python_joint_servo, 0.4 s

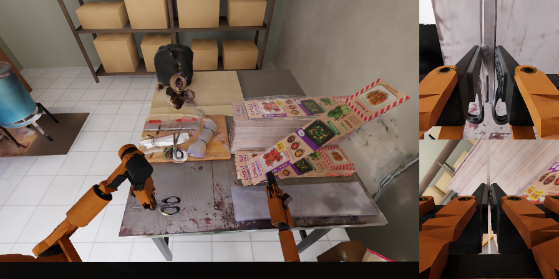R joints 78 -102 -83 -86 -34 -18 68, 477 -237 167, 100 1 -1, 0 -69 -72, 2. L joints -105 -90 136 -106 -12 117 -143, 397 224 85, 0 1 -100, 100 5 0, 15. Torso joints 90. Base. Camera 57 2 834, 68 0 -74, 0 -100 0
right.servo_j([1.365, -1.777, -1.443, -1.501, -0.585, -0.312, 1.195])
right.gripper.move(0.002)
left.servo_j([-1.835, -1.564, 2.375, -1.856, -0.215, 2.035, -2.500])
left.gripper.move(0.015)
torso.move(0.090)
base.move(0.000, 0.000, 0.000)

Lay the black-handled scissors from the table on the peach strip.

right.servo_j([1.361, -1.860, -1.370, -1.501, -0.786, -0.377, 0.636])
right.gripper.move(0.000)
left.gripper.move(0.000)
